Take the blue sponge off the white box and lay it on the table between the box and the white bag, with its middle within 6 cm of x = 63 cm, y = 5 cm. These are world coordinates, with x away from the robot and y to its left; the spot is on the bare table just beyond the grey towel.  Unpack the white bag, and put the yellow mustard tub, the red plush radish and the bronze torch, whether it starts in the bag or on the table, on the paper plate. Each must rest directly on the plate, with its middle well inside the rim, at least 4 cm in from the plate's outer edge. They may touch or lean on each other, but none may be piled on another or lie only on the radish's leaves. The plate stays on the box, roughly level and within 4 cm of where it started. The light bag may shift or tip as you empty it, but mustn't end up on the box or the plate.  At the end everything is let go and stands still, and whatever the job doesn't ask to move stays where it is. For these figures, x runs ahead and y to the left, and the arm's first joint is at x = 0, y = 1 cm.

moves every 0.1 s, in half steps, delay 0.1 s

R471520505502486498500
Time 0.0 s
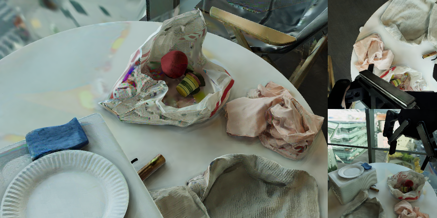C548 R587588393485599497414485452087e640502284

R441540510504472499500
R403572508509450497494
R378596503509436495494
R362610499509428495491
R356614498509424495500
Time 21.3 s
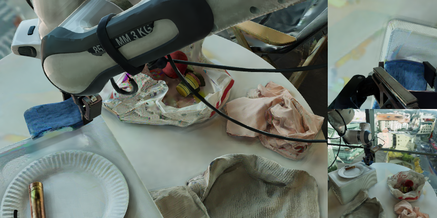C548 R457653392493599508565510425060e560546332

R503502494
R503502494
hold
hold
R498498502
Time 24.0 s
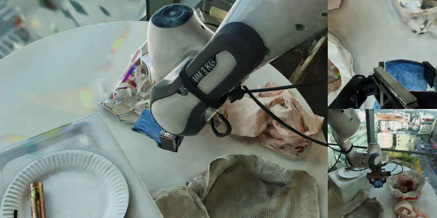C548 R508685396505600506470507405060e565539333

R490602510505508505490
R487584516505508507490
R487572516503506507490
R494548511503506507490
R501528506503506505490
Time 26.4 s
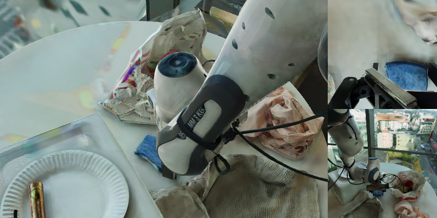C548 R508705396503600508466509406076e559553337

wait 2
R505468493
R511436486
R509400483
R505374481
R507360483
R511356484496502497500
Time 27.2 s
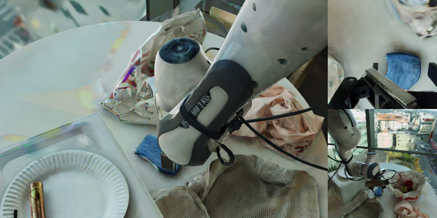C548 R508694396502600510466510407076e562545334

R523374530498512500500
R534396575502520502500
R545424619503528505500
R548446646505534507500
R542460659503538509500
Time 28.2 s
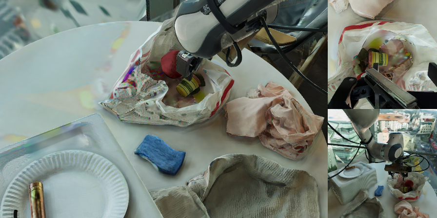C548 R520663436496598518434511425076e574536341

R474598627499518506500
R470628590497510504500
R473628550
R477612527
R481570519
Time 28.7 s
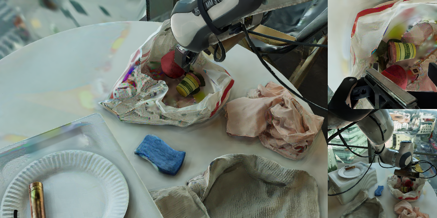C548 R520677453497598519427511432076e572554352

R481536519
R482514519
R485506518
R487508514
R490510510
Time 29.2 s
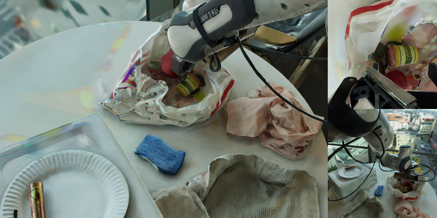C548 R519683455496598519427511432076e571560354

R494512509
R497510506
R498506502
hold
R499498496
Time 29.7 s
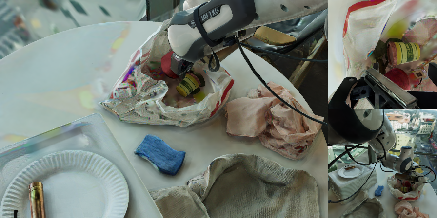C548 R518684456495598519426509433076e572562355

R501496496
R503496496
R503498496
R503498496
R503498496
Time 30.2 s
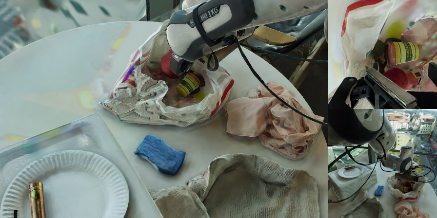C548 R518684456495598518427508432076e572563355

R502498498
R502498498
R502498498
R495520503502502498500
R490542510503502496500
R488558512505504497500
R485566516505504497500
R487564518505504497500
R486558520507504497500
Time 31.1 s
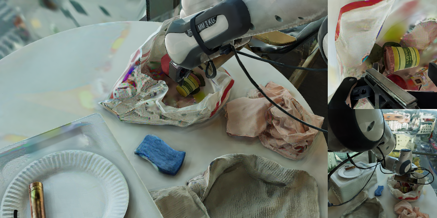C548 R517691455496598517427509432076e571568356

R491552517506504499500
R496548511504504499500
R498534510504504499500
R498520512506504501500
R497510516506504501500
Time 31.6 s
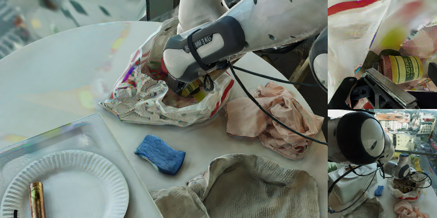C548 R517699455497598517428510432076e570575356

R497504516506504501500
R497504516506504501500
R497506516506504501500
R498508514506504501500
R498506510
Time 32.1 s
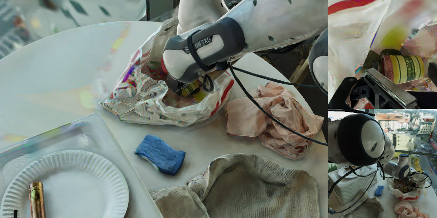C548 R516699456497598518427510433076e570576356

R499506506
hold
hold
hold
hold
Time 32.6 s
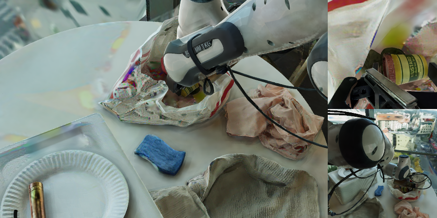C548 R516700457496598520426510434076e570578356

hold
hold
hold
R500498498498500500460
R500498498498500500460
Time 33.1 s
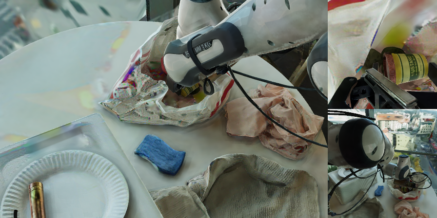C548 R516700457496598520426511434074e570578356

R500498498498500500460
R500498498498500500460
R500498498498500500460
R500498498498500500460
R500498498498500500460
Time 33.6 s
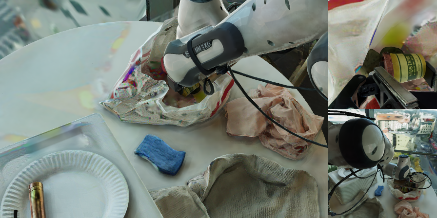C548 R516700457496598520426511434059e570578356

hold
hold
hold
hold
R510474491
R517450483
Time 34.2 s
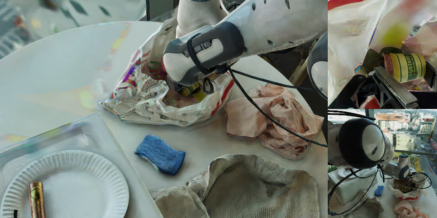C548 R516700457497598520426511433059e570577356

R520416475
R522390469
R514372454
R510366439
R507378426
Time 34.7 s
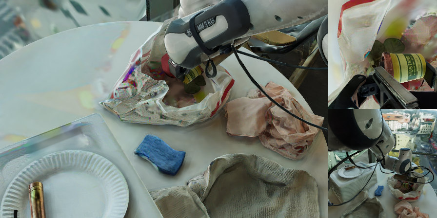C548 R516685456496598520425511435059e570565354

R506392420
R506416432
R503434446
R508460463
R512480476
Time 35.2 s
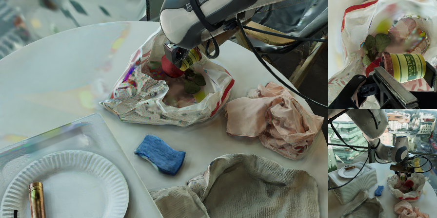C548 R514667448496598520426510433059e571548347

R515492482
R515498486
R508496489
R501494494
R496494499
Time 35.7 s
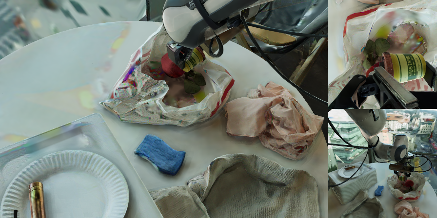C548 R516666445497598519426510433059e571545346

R495496503
R497500506
R497502506
R499502504
R497502504
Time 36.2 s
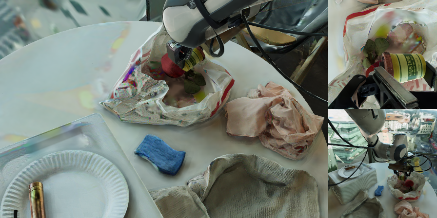C548 R515665445497598519426511433059e571544345

R497502504
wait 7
R486490475500504500490
R474476449500510500490
R448456414500516500490
R432436387498520500490
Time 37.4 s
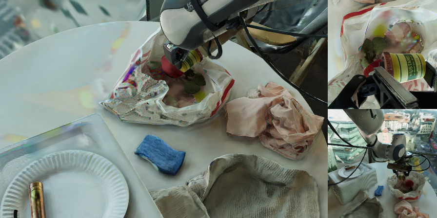C548 R513665443497598520424511436059e570543343

R423424367496524499490
R427422358494528497490
R434428355492532497490
R438436355492534497490
R438450355494538497490
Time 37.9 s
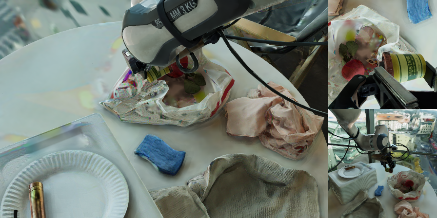C548 R494653421499598521415510448059e565536329

R437458357494540497490
R433470359495544495490
R428478362495546495490
R422486365497548495490
R417492370499548496490
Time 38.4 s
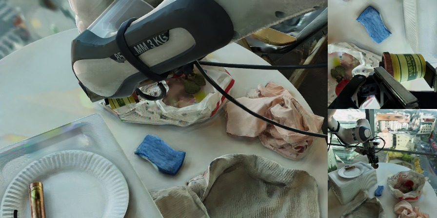C548 R477647394503598519404509472059e560533315

R416502372499550494490
R414508372501550494490
R416526386501546494490
R418540399501542494490
R440562433499530496490
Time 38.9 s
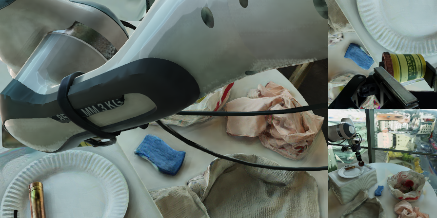C548 R461647368509598518400509501059e554538306

R462580463497518495490
R482580487494510497490
R493572495492506497490
R499544494492504499490
R502522488492504501490
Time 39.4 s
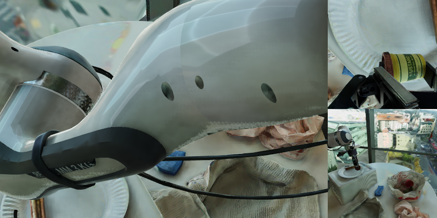C548 R457659363514597519401512511059e548549303

R498508486491502503490
R496502485491502503490
R498502486491502503490
R498502486491502503490
R498502486491502503514
R498502486491502503513
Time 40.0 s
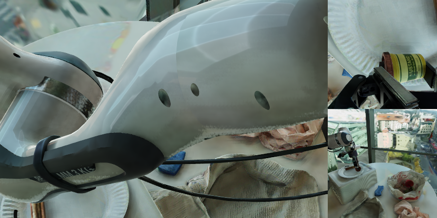C548 R457661363514597519401512512059e548550304

R498500487493500503513
R499500492494500501508
R501500494
R503498496
R502498498
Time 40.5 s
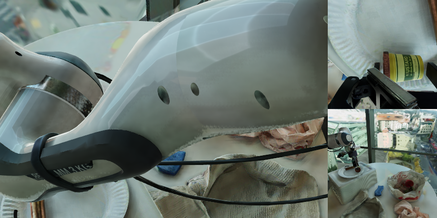C548 R457661362513598516401511513072e548550304

R502498498
R502498498
R503498496
R504500499
R504500499
R504500499
R504500499
R504500499
hold
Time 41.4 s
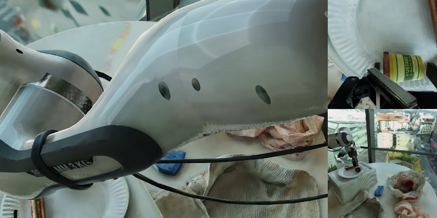C548 R457661361513598515401511512072e548550304

hold
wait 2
R503468492
R507438485
R512408500504490503500
R521390520505478505500
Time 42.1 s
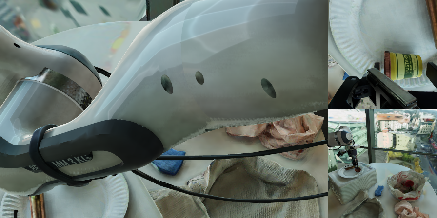C548 R456657360513598515401511512072e549547304

R544416575509456508500
R561452618512440510500
R580486650518428511500
R592504660520424512500
R595510654521426510500
